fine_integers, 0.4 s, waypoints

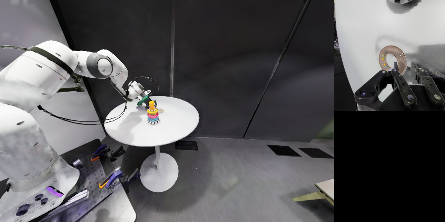R 717 228 23, 39 -47 -79, -51 61 -61, 30. Camera 192 -485 498, 61 63 -49, 72 -70 -1
71684,22789,2266,-9479,26213,-8934,3039

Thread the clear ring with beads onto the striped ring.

72002,22522,1632,-9501,25969,-9183,9
